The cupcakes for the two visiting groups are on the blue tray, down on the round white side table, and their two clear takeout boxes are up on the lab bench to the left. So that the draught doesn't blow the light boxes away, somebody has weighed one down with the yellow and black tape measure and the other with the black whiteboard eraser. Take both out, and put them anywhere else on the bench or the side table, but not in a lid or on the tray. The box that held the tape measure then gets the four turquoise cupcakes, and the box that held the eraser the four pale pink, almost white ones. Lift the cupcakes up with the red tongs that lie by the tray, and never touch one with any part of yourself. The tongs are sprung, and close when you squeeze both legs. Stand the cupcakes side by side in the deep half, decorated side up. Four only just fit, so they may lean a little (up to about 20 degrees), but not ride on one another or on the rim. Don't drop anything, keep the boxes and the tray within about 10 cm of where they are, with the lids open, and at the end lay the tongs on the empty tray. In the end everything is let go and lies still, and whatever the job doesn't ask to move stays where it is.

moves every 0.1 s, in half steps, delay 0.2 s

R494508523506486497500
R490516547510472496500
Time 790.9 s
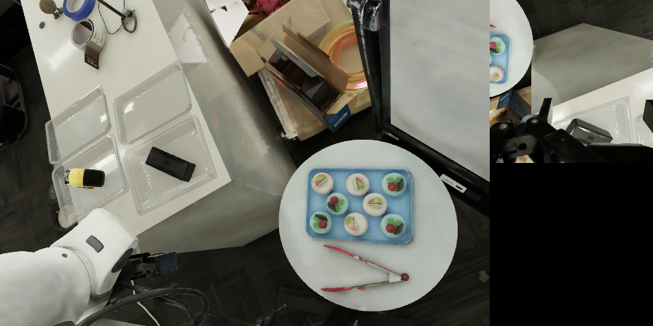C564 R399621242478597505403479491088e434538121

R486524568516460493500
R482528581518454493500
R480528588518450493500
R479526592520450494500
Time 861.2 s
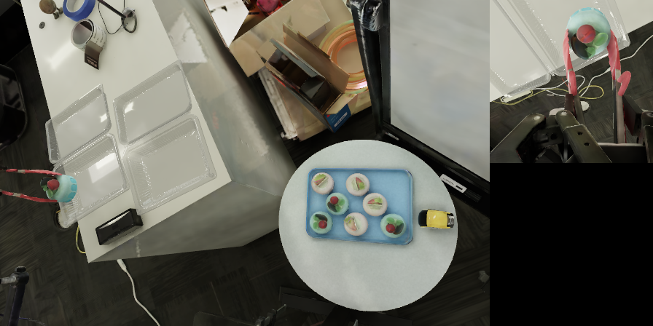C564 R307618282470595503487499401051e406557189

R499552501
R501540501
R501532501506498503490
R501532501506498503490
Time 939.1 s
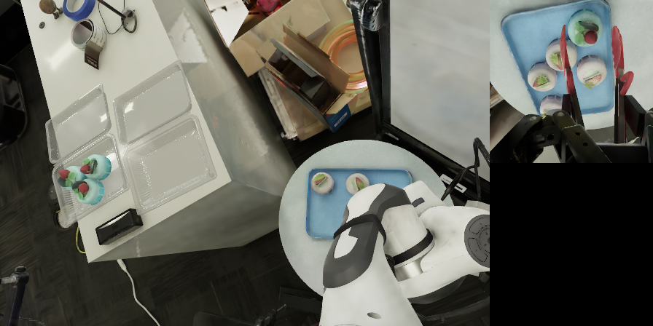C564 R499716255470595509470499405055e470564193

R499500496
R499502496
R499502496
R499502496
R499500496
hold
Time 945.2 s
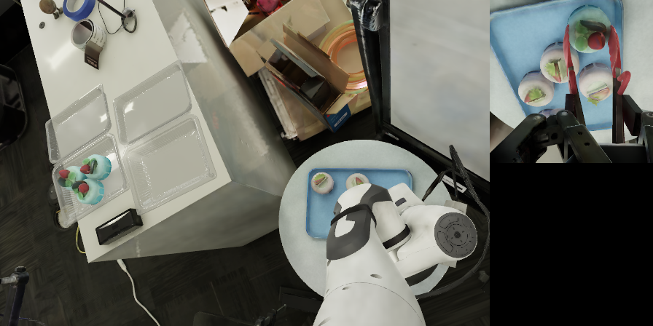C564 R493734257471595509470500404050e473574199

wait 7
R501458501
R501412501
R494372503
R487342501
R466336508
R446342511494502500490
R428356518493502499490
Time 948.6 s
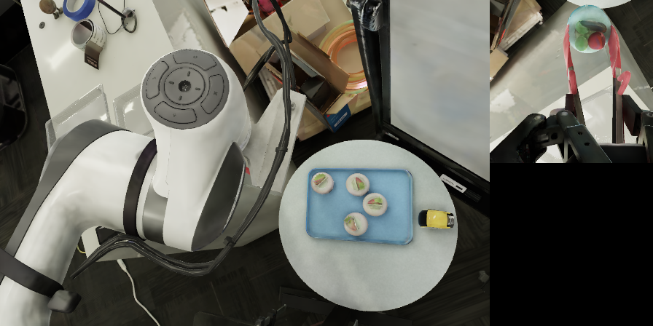C564 R430630292469594511468501405050e437540168

R421432534494506494490
R426444531494506494490
R426456528496506493490
R424464528497506494490
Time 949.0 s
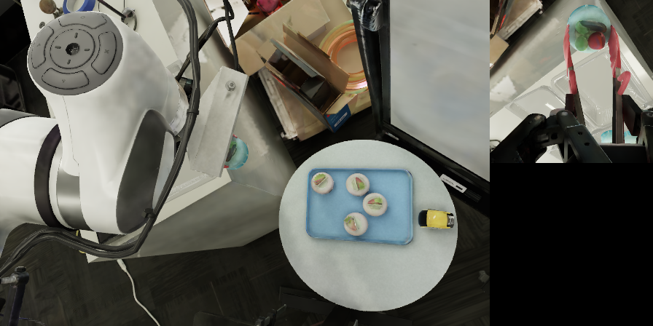C564 R416618295468594511467500405050e435540168

R422468527497506494490
R419476524496506496490
R417480521496506496490
R418484520496506496490
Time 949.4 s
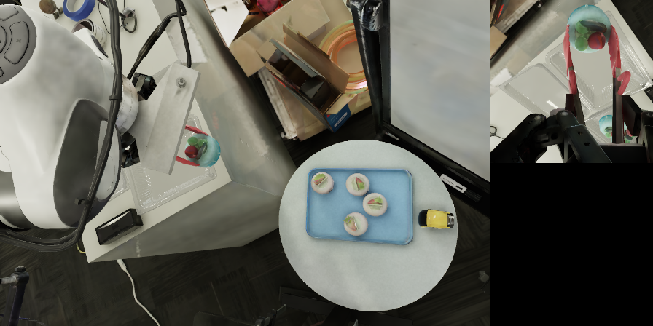C564 R402613296469594512467501406050e433540169

R415490517497506494490
R414494516497506494490
R414496516497506494490
R412498517500508494490
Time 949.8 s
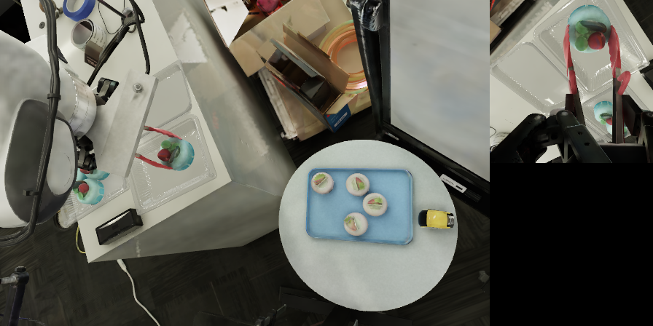C564 R388611295469594510467499406050e431541170

R411500518501508496490
R411500521501508496490
R408502521501508496490
R407502523504508496490
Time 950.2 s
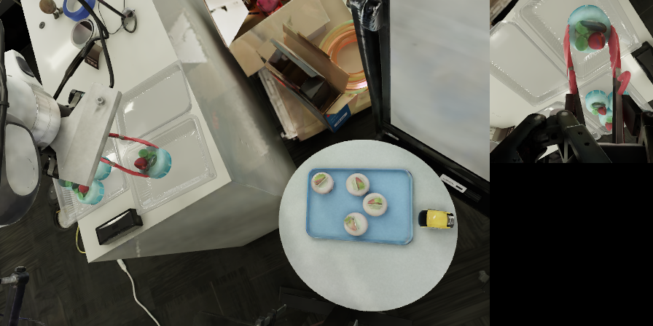C564 R374612292469595509467498406050e428541171

R407502525504508496490
R405502524504508496490
R405500524503508497490
R404500525504508499490
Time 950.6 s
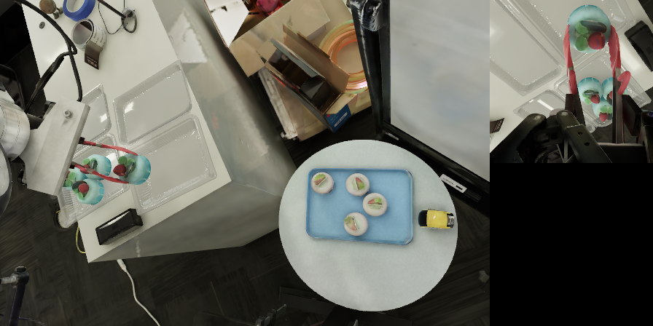C564 R360612290470595508466498406050e425542174

R402500527504508499490
R402502527504508499490
R407502525504508499490
R428500530504508499490
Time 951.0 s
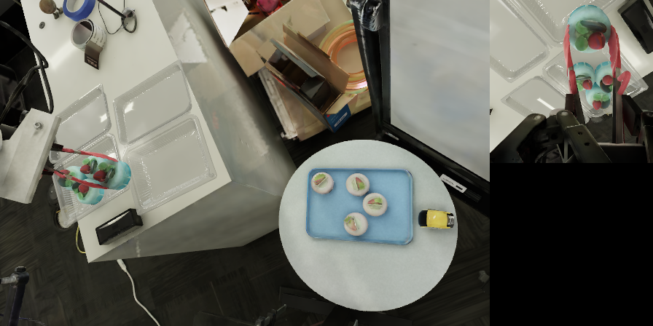C564 R346613289470595508466498406050e422544177

R438500531504508499490
R448498533504508499490
R450498530504508499490
R455498528504508499490
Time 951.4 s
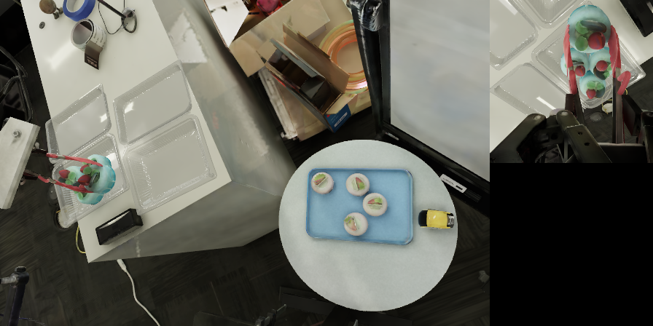C564 R336614288471595508465498406050e419546180

R459498527504508499490
R465498527504508499490
R469498528504508499490
R472498528504506499490
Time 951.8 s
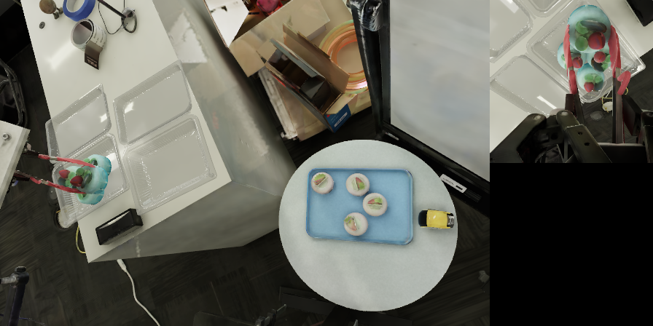C564 R331614288471595509465498406050e417548182

R473498527504506499490
R473498527504506499490
R479498527504508499490
R483498525504508499490
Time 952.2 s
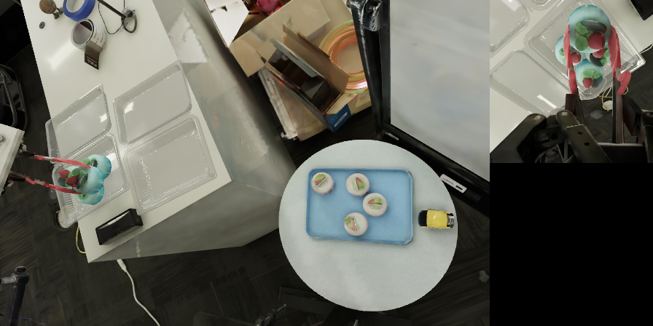C564 R328614288470595509465498406050e416549183

R489498525504506499490
R490498527504506499490
R490498527504506499490
R490498527504506499490
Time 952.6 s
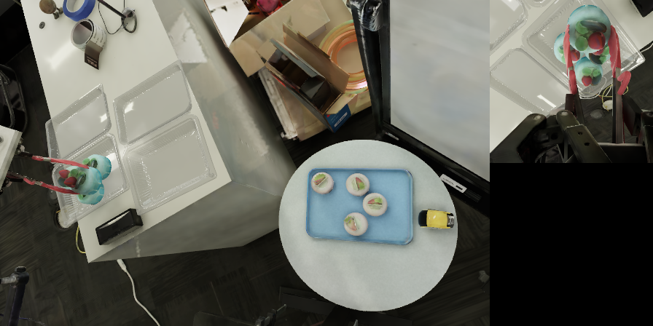C564 R327614288470595509465498406050e416549183

R492498523503506500490
R492500517
R496500510
R499500504
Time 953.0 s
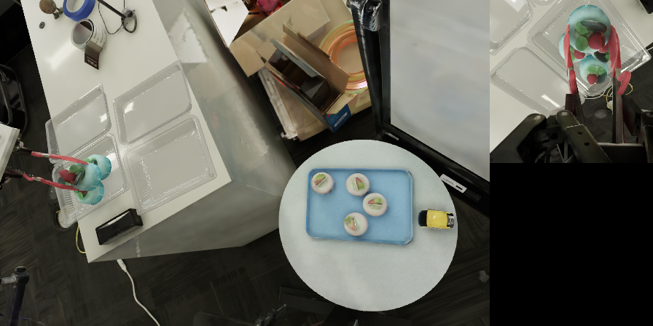C564 R327614290471595511462499407050e415550185

hold
hold
R501498496
R501498496
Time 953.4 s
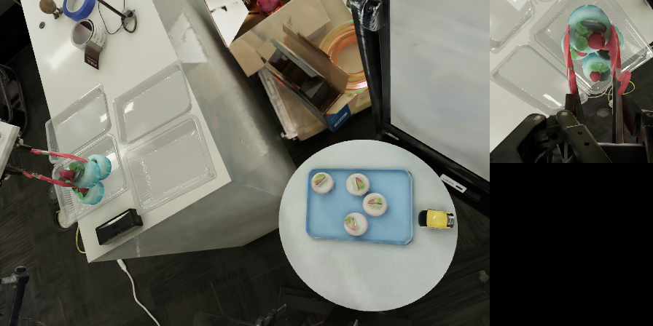C564 R326614291471595511462499408050e415551186

R503498497
R503498497
R503498497
R503498497
R503498497
R503498497
R503498497
R503500497
hold
R503502497
R503502497
R503502497
R503524497
R503544497
R503562497
R503568500
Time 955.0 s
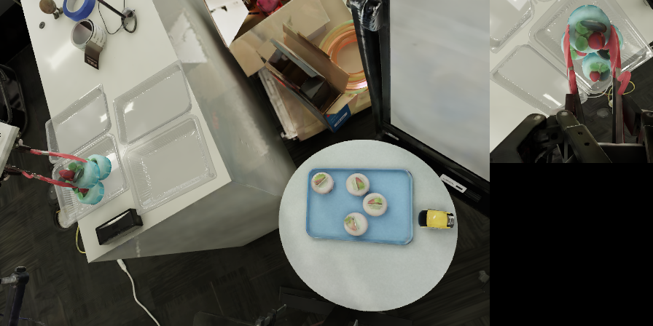C564 R326615291471595511462499408050e415551186

R504552501
R504542504
R504534507
R503534508
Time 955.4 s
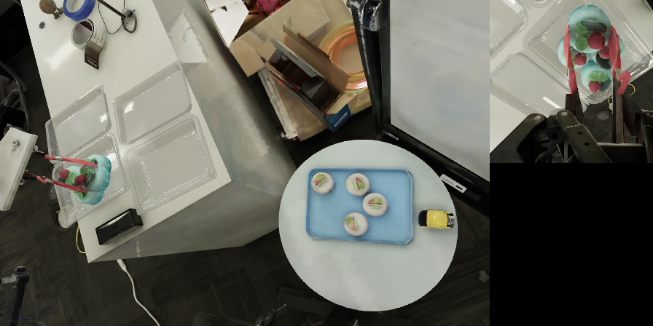C564 R326623290472595511461499408050e415551186

R503534508
R501534510
R501532510
R500530511
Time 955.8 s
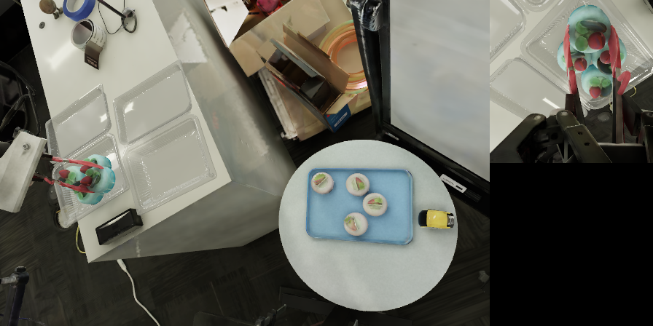C564 R326627290472595511461499408050e415551186

R500528511
R500528511
R500528511
R501524510
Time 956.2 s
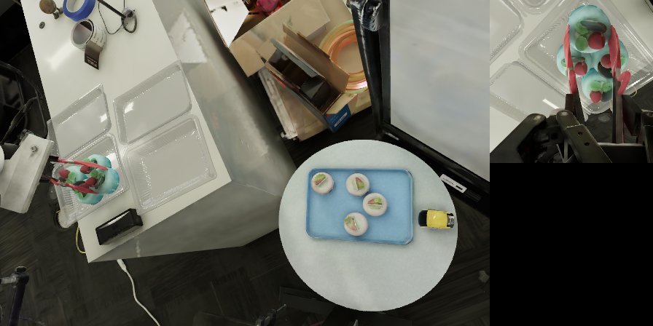C564 R326630290472595511461499408050e415551186

R501518510
R501512510
R501510510
R501510510
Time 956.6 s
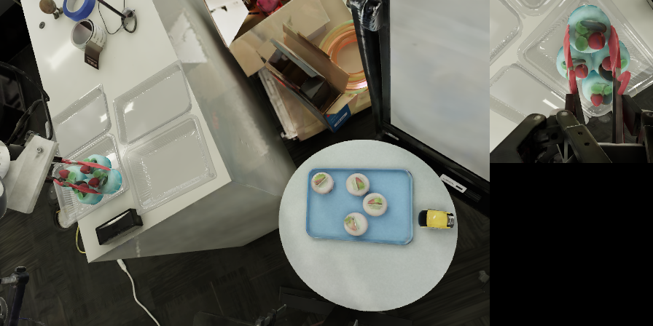C564 R326632290471595511461499408050e415552187

R501510510
R500508508
R499506507
R499502504
hold
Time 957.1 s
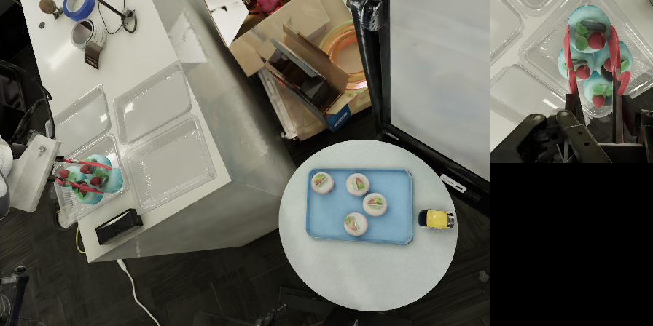C564 R326633291471595511461499408050e415552187

R497496503
R499496501
R499496501
R499496501
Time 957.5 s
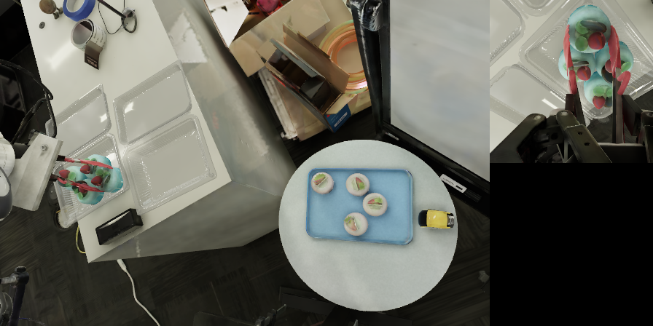C564 R326634291471595512462500408050e415552187

R499496501
hold
hold
hold
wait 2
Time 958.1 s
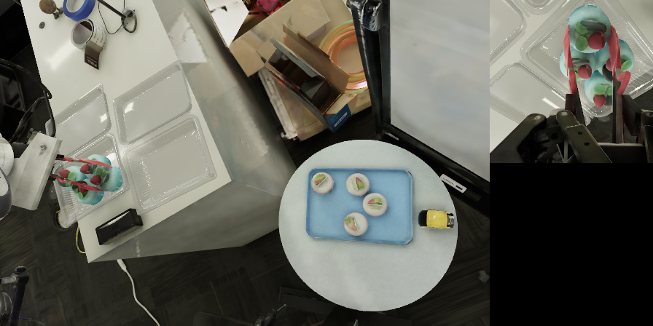C564 R326633291471595512462500408050e415552187

R499502499499500499514
R499502499499500499505
R499502499499500499505
hold
hold
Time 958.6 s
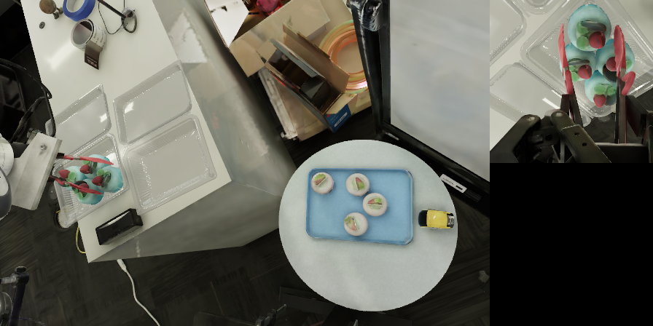C564 R326633291471595512462500408054e415552187

hold
hold
hold
hold
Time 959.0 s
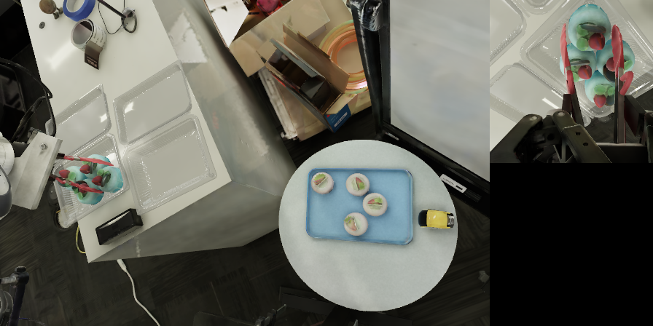C564 R326633291471595511462499408055e415552188

hold
hold
hold
hold
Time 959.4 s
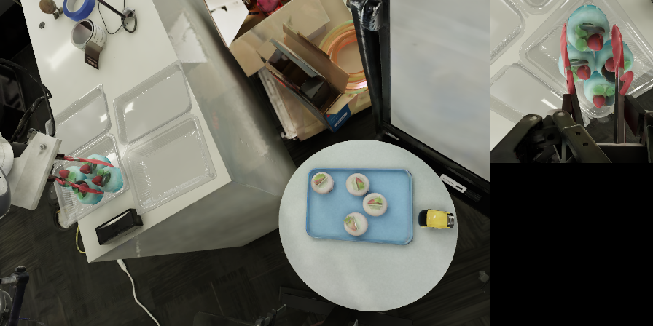C564 R326633291472595511462500407055e415552187

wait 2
R504454501
R507408501
R533400507
R558410510
R578434510
R593462511
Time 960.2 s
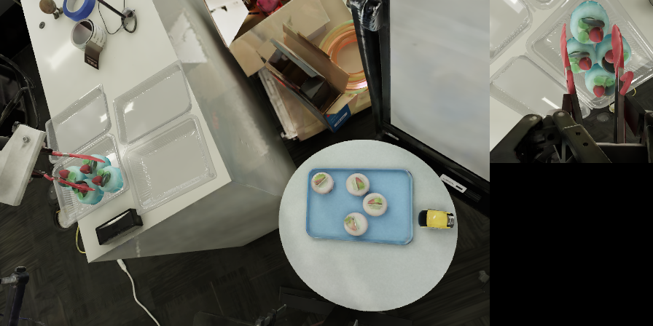C564 R328622293472595512462500407055e416551187

R599482511
R602492509
R575500499
R575500493
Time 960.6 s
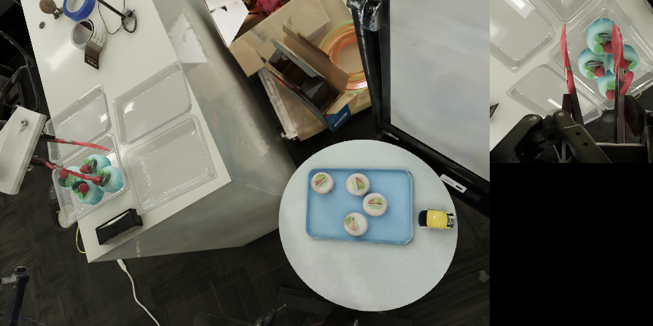C564 R341617297473596512460501408055e419549185

R579498492500498503500
R593496492
R576496489
R581496490
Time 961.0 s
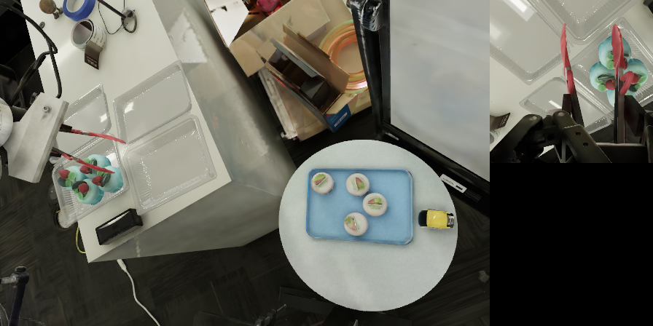C564 R352617300473596512460500408055e422548184

R583498490
R593498494
R575498490
R578498493499500504500
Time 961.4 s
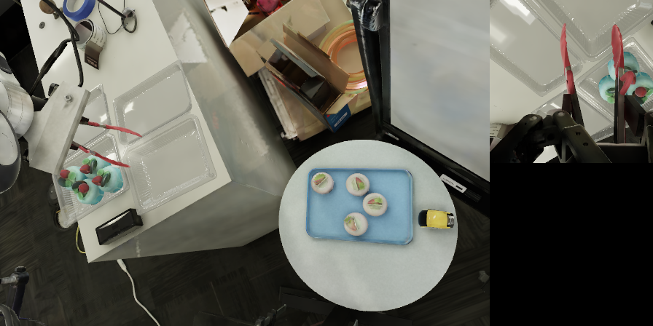C564 R363617303474596512460501408055e425547183

R579498492
R591496494
R572496490
R575496493
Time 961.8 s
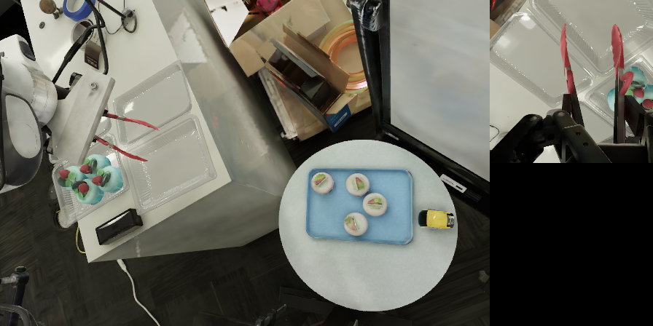C564 R375617305474596512459500409055e428546182

R578498493
R588498494
R568498492
R572502493
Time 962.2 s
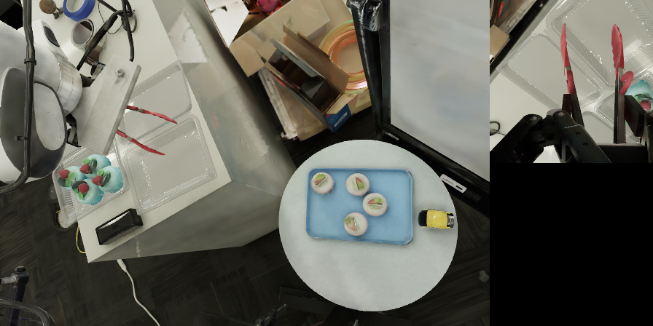C564 R386617307474596512459500409055e430546182

R574508492501500504500
R585512494
R566510490501500507500
R568518489501498507500
